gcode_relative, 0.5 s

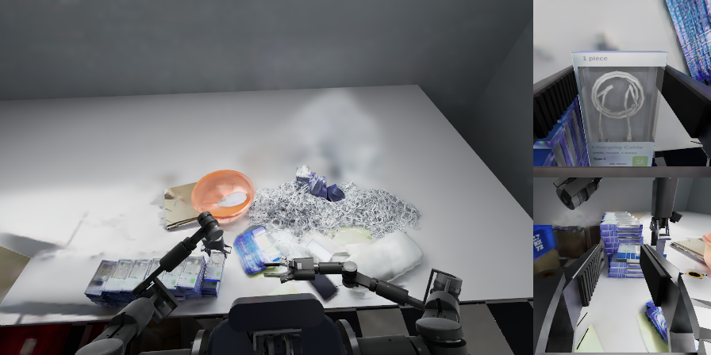R 383 -2 191, 8 99 -11, 100 -8 -1, 37. L 510 220 89, 4 -1 -100, -15 -99 1, 69. Camera -88 20 1280, 67 -3 -74, -6 -100 -1

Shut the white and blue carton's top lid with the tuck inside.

T1 G91 G1 X0.0 Y0.0 Z0.0 A0.0 B0.0 C0.0 S36.8
T2 G91 G1 X-3.3 Y6.0 Z-3.6 A0.0 B0.0 C0.0 S62.8
